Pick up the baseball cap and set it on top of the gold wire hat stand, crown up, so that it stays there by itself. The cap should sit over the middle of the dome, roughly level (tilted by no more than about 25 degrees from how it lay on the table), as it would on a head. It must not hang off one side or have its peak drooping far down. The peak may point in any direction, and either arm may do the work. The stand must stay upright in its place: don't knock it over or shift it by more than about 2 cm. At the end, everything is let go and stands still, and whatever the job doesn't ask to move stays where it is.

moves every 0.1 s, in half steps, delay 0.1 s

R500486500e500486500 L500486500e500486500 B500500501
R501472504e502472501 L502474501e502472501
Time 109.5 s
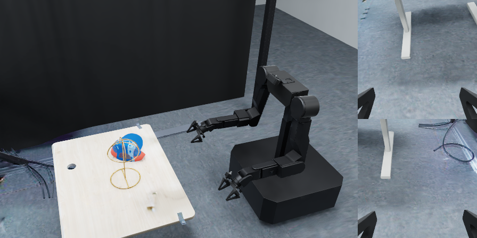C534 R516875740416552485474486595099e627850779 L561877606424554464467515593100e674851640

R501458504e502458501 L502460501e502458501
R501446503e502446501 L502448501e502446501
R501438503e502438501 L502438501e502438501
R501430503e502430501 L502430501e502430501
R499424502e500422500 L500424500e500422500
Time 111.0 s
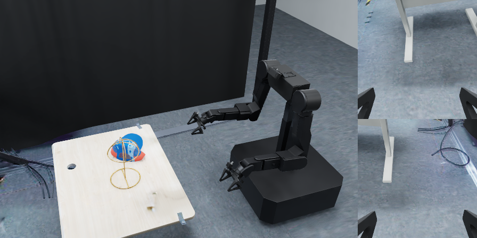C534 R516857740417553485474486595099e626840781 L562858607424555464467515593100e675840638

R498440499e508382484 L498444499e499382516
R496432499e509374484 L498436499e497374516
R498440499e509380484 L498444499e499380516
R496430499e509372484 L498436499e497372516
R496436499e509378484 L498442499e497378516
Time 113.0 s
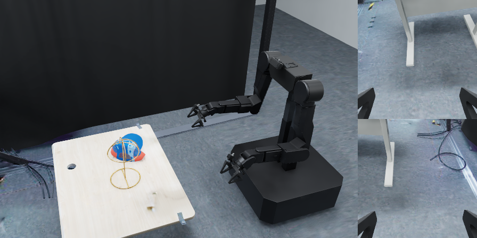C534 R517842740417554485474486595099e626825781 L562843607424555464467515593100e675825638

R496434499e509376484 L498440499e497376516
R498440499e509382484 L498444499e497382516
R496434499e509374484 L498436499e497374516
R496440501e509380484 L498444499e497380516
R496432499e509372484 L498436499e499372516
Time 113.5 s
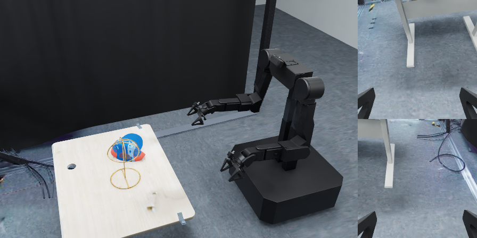C534 R517838740417553485474486595099e626821781 L562839607424555464467515593100e675822638

R496438501e509378484 L498442499e497378516
R496442499e509384484 L496448499e497384516
R496436501e509376484 L498440499e497376516
R497442501e509382484 L498444499e499382516
R496432501e509374484 L498436499e497374516
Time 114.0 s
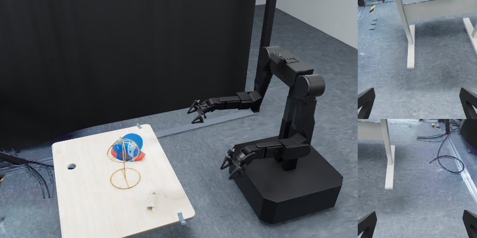C534 R516834740417553485474486595099e626817781 L562836607424554464467515593100e675818638

R497440501e509380484 L498444499e497380516
R496430501e509372484 L498436499e499372516
R496438501e509378484 L498442499e499378516
R496442501e509384484 L498448499e499384516
R496434501e508376484 L498440499e499376516
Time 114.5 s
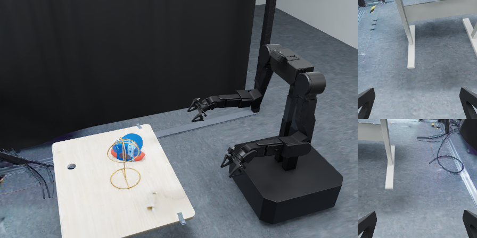C534 R516830740416553485474486595099e626813781 L562831607424554464467515593100e675814638

R497442501e509382484 L498446499e497382516
R496434501e509374484 L498438499e499374516
R497440501e509380484 L498444499e499380516
R496432501e509372484 L498436499e499372516
R496438501e509378484 L498442499e497378516
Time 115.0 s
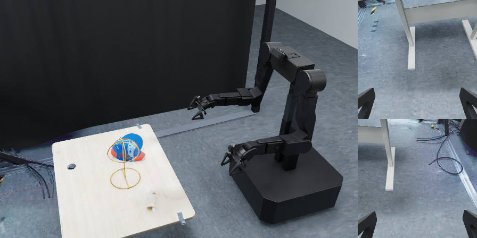C534 R517826740417553485474486595099e626810781 L562828607424555464467515593100e675810638

R496442501e509384484 L496448499e497384516
R496436501e509376484 L498440499e497376516
R497442501e509382484 L498444499e497382516
R496432501e509374484 L498436499e497374516
R497440501e509380484 L498444499e499380516
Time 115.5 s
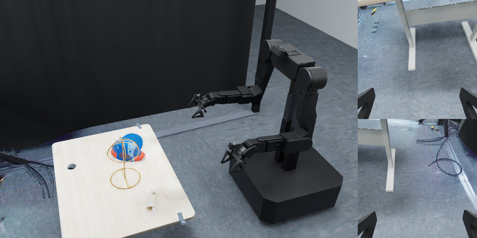C534 R516823740417553485474486595099e626806781 L562824607424554464467515593100e675807638

R496432501e509372484 L498436499e497372516
R496438501e509378484 L498442499e497378516
R496442501e509384484 L498448499e497384516
R496436501e509376484 L498442499e499376516
R497442501e509382484 L498446499e497382516
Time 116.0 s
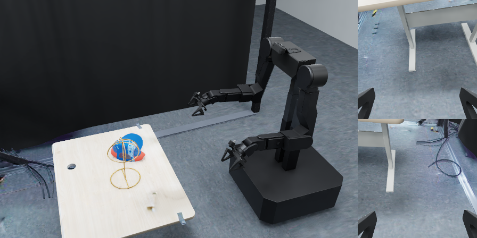C534 R516819740417553485474486595099e626802781 L562820607424554464467515593100e675803638

R496432501e509374484 L498436499e497374516
R497440501e508380484 L498442499e499380516
R496444501e509384484 L498446499e499384516
R496450501e509390484 L498454499e499390516
R497454501e509396484 L498458499e497396516
